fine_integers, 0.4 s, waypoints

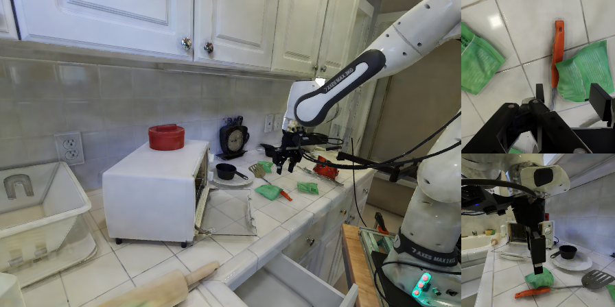R 396 -206 104, 6 -6 -100, 71 71 0, 53. Camera 348 647 435, 29 -90 -31, -94 -33 6
39643,-20639,10361,11727,28357,-469,5279

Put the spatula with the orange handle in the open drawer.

39780,-20784,10002,11715,28346,-480,5275
